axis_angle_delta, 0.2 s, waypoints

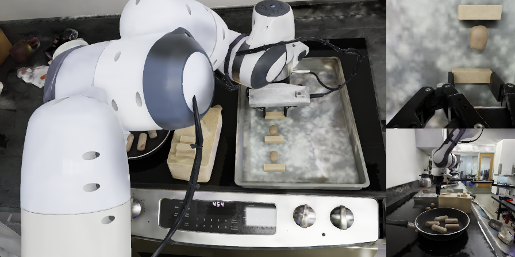R 652 -190 18, 0 -1 -100, -5 100 -1, 50. Camera -4 -208 872, 56 22 -80, 14 -98 -17

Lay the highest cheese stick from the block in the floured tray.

position: 0.0 0.4 0.4; rotation: 0.63 0.59 0.51 0.5; gripper: 1.1
